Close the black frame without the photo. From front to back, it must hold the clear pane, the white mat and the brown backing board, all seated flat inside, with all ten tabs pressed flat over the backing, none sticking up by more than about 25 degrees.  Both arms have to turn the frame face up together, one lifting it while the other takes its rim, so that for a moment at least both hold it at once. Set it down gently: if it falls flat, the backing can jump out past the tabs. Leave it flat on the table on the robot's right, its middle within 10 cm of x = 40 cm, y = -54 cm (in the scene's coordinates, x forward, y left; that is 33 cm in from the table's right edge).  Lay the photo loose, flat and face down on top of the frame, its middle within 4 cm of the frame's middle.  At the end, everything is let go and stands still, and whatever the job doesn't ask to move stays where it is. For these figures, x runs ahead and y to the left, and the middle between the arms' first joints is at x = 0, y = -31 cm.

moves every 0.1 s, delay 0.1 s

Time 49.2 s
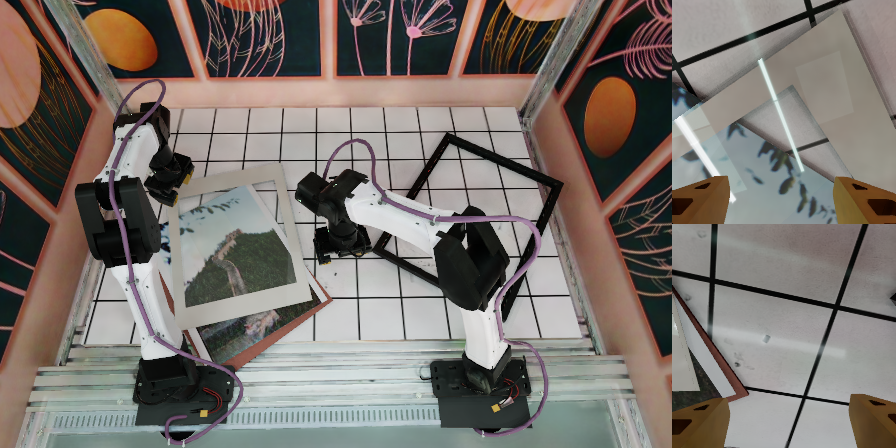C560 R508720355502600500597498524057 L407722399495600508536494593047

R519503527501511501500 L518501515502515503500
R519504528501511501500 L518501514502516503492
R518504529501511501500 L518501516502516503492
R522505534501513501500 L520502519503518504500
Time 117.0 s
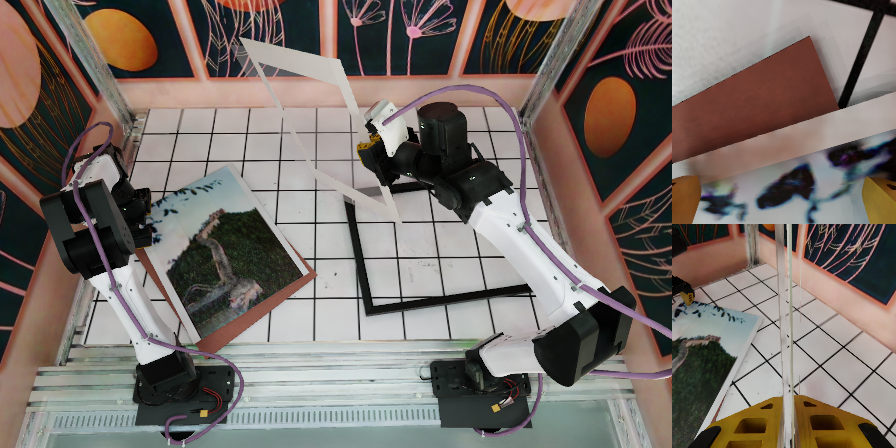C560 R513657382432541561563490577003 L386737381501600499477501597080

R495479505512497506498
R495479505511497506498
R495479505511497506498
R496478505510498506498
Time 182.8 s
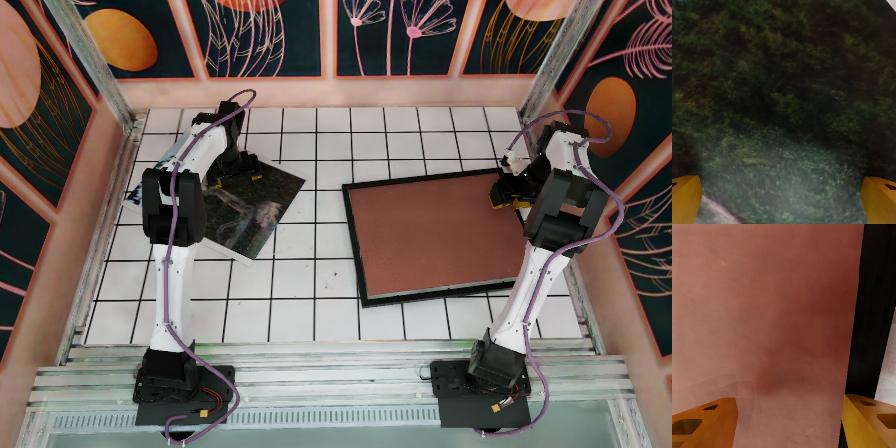C560 R608732395479598498597522513051 L436737417494599516596501528078

R503461507503500497500
R500478500
R498489496
R498490498
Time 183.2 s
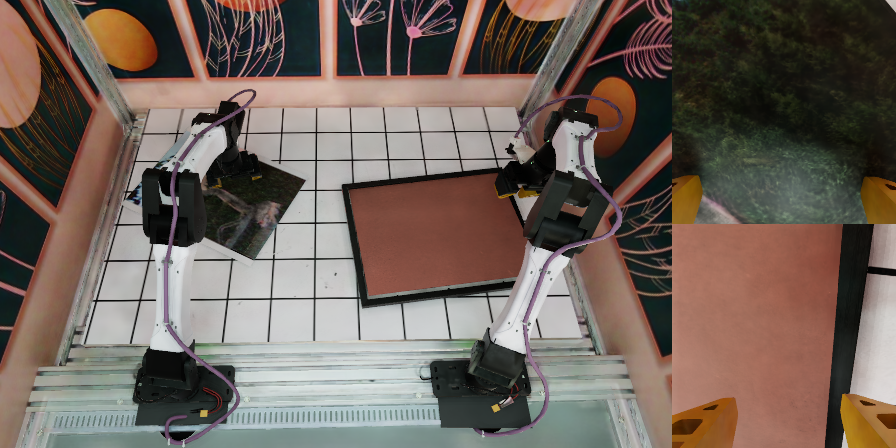C560 R609724397479598500597520514051 L436737417494599516596501528078

R499491501
R500491502
R501491502
R501492503
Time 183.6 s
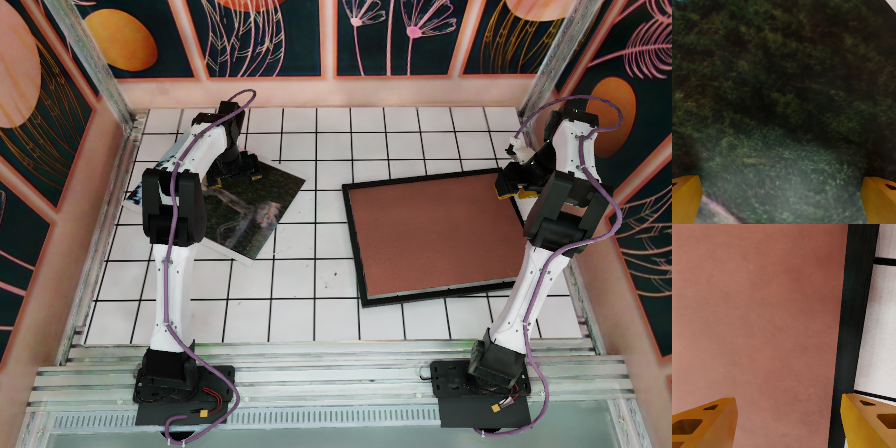C560 R609723397479598500597520514051 L436737417494599516596501528078

R500494502
R499496501
R499497501
R499498500
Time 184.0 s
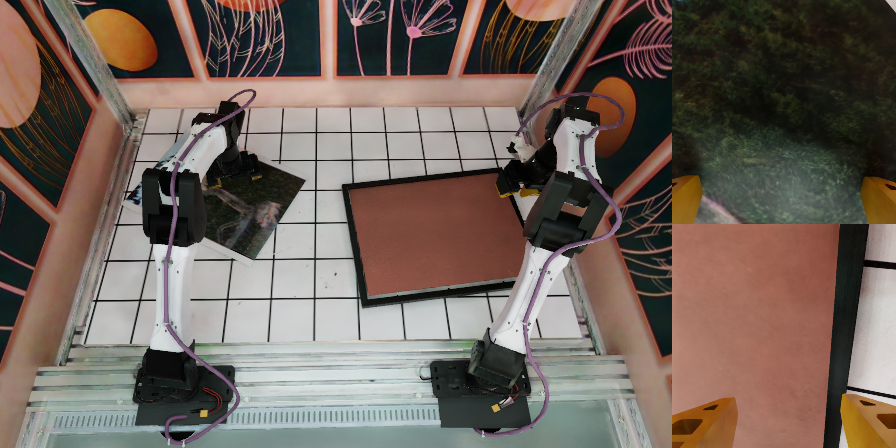C560 R610723397481598500597519513051 L436737417494599516596501528078

R499498500
R500498500
R499498500
R500498500
R500498500
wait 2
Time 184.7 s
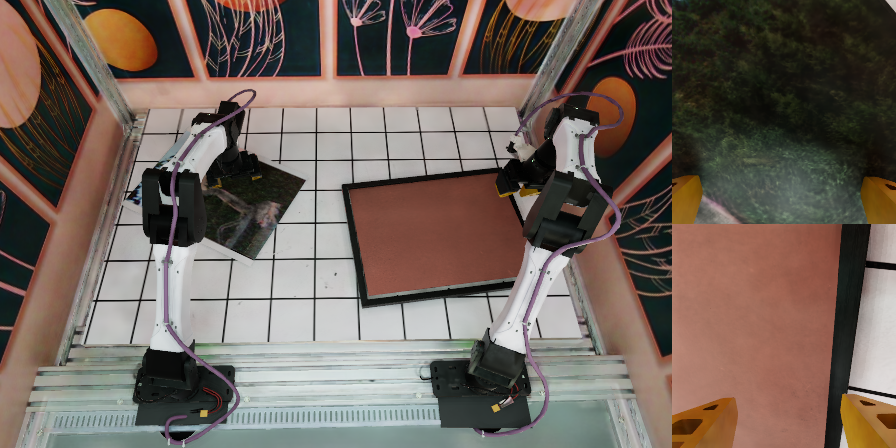C560 R609722397481598500597519514051 L436737417494599516596501528078

hold
hold
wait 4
R503510493498500504500 L500504499
R506518487497500507500 L500508497499500500500
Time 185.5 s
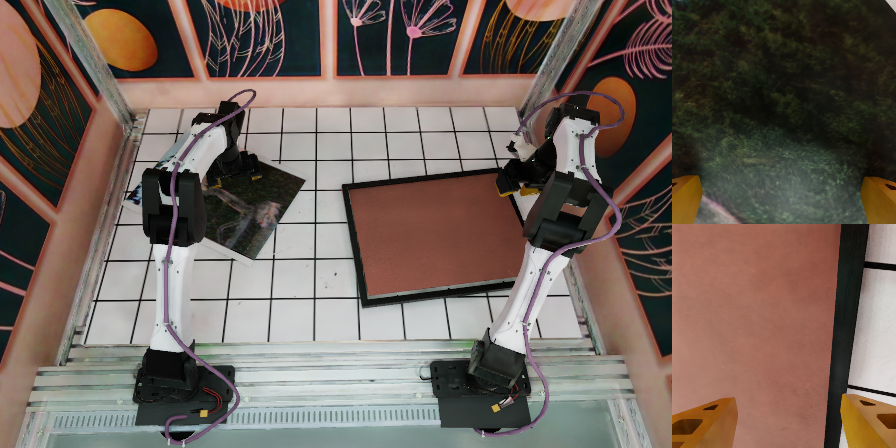C560 R609722397481598500597519513051 L436737417494599516596501528078

R508523483496500509508 L500511496498500500500
R511525483497500511508 L500515494497500500500
R510521490500500509506 L500518493496501500500
R506520496501499508500 L501521492495501500500
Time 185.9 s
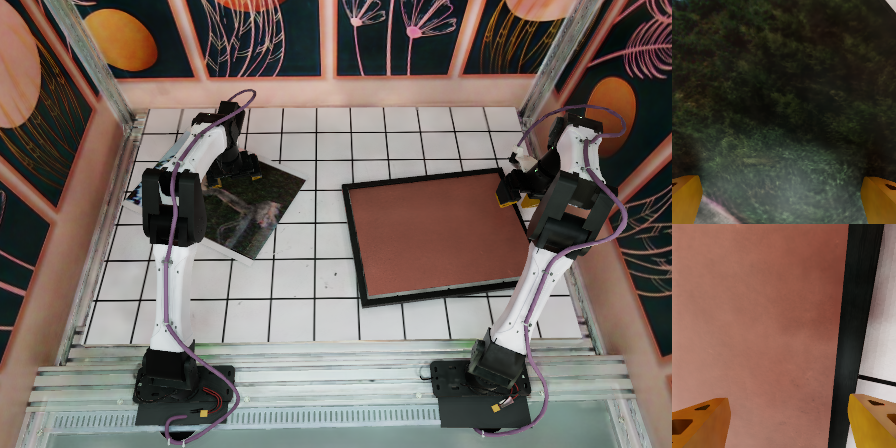C560 R611727390474597494596526511059 L436737417494599516596501528078

R501518501501499506500 L502522488494502500500
R499517504502499505500 L504521485494503499500
R499519503501499504500 L505521481492505499500
R498520502500499504500 L507522476491507499500
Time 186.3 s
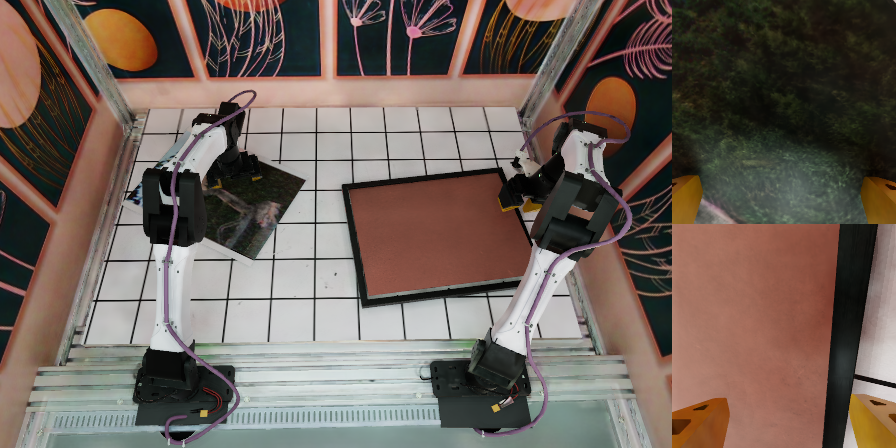C560 R611729390473596494595528512060 L436738417494599516596501528078

R499516503501499504500 L511521468489510498500
R499515503501499504500 L514521461487513498500
R497513503500500504500 L517520453485515498500
R495512502500500504500 L519519446482517498500
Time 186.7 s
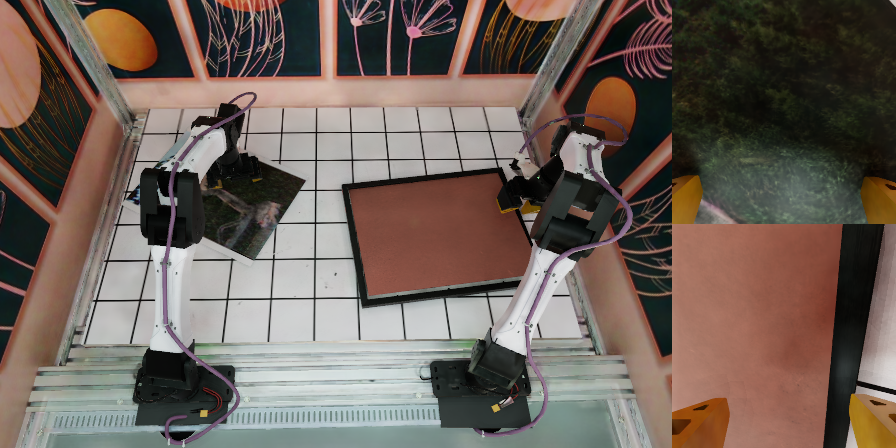C560 R611730390473596495595528512060 L437738415496598517598500522078

R494511502500500505500 L519519443481518499500
R493511501500500505500 L517518441481519499500
R492509502501500505500 L515517439481519500500
R491509502500500505500 L513516437481519500500
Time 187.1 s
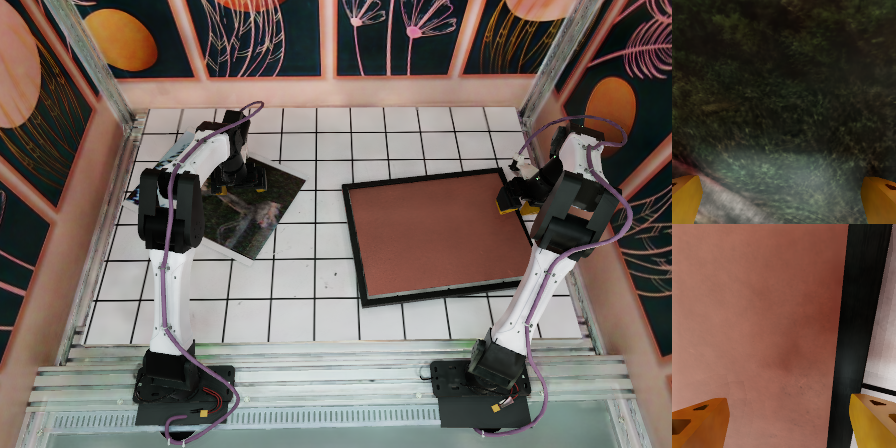C560 R611731389471596494595529512060 L441738407499599512600500508078

R491506503501500505500 L511516437483518500500
R490505504501500505500 L508515436484518501500
R489504504501500505500 L507515437486518501500
R488504504501500505500 L506514442488518501500
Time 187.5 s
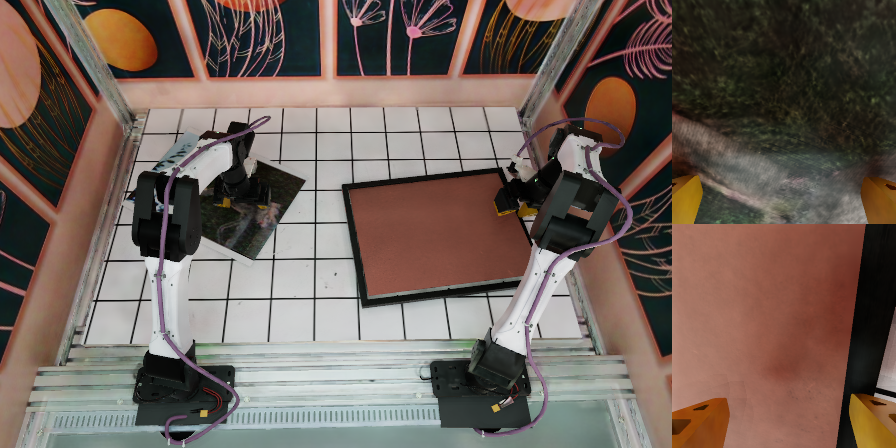C560 R609732389470595494594531512060 L444738395500600505600500494078

R488504503501500505500 L504513445490517501500
R488503503501501505500 L502513447491517501500
R489502503501501505500 L500513450492516501500
R489500504502501504500 L500512453492514501500
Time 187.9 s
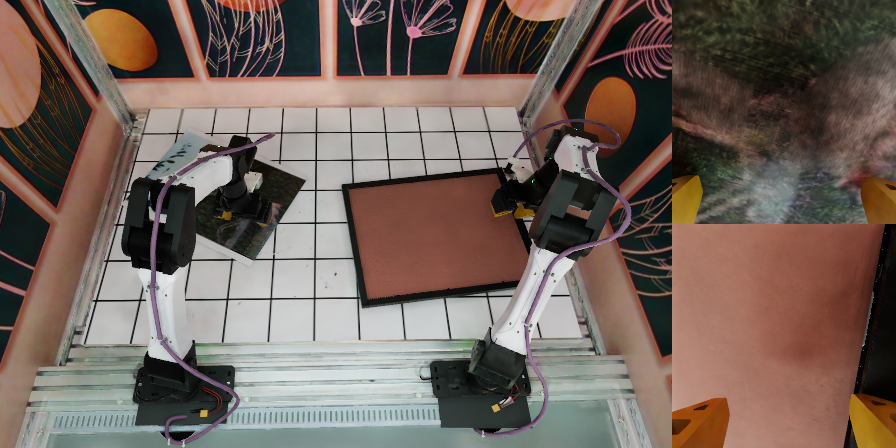C560 R607733388468594492594533512060 L445738385500600504598500480078

R490500504502501504500 L499512460492512501500
R492499504502501503500 L499512463492511501500
R495498506503501503500 L498512465492510501500
R496498505503501503500 L498511464492509501500
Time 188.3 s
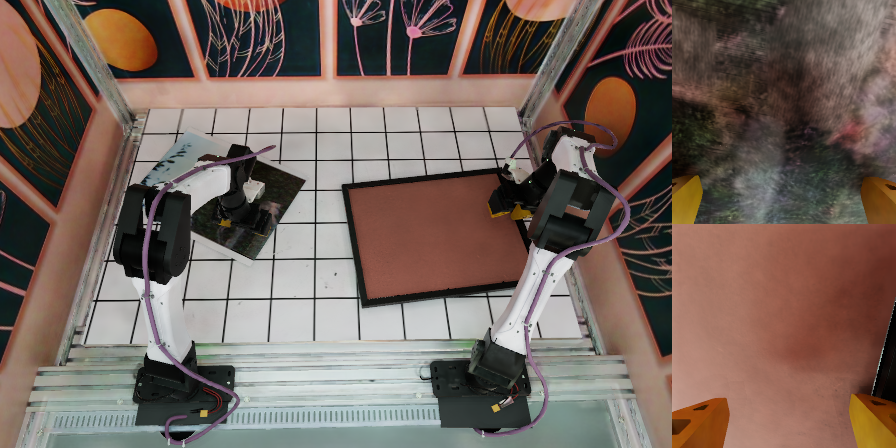C560 R606733388467594492593534512060 L445738381501600505596500472078

R496499505503501503500 L498511466491507502500
R496499505503501503500 L498511466491507502500
R497499504 L498511466491507502500
R498499503 L497511464491507502500
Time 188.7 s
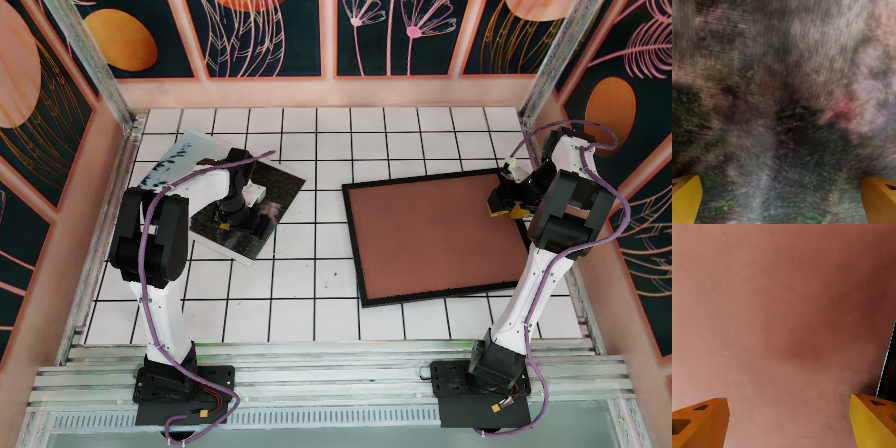C560 R605733389465594494593535512060 L445738378501600505595501469078

R499500502 L497511465491507502500
L497511469492506502500
L497511472492504502500
L497511473492504502500
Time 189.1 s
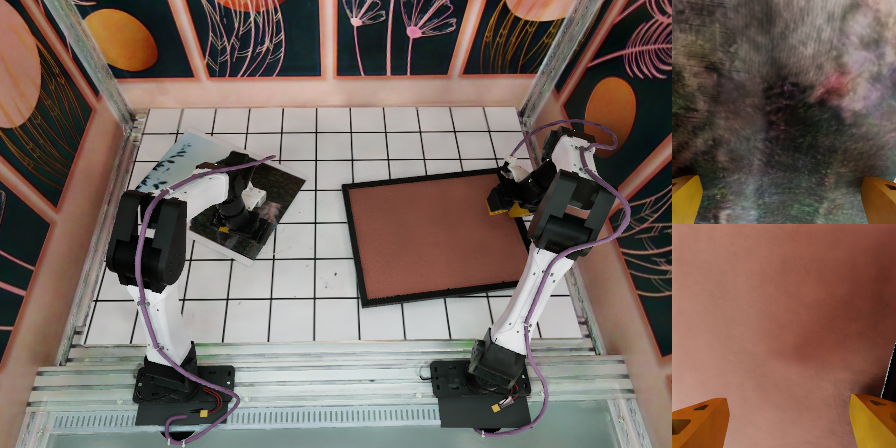C560 R604733390464593495592536512060 L445738376501600505594501466078

L497511473492503502500
L497511473492503502500
L497510473491503502500
L497511473491503502500
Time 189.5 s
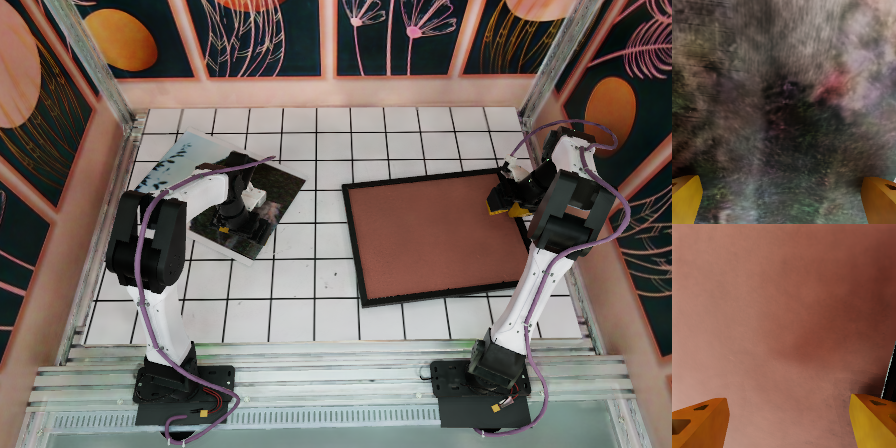C560 R604733390464593495592536512060 L445738376501600505594501466078

L497510473491503502500
R500492500 L498500483495502501500
R500484500499501499500 L499490493498501500500
R502483501497507497500 L495476493499501500500
R503482502496512495500 L492462494500500500500
R502486500495511496500 L493464494
R503490499494513495500 L490456490
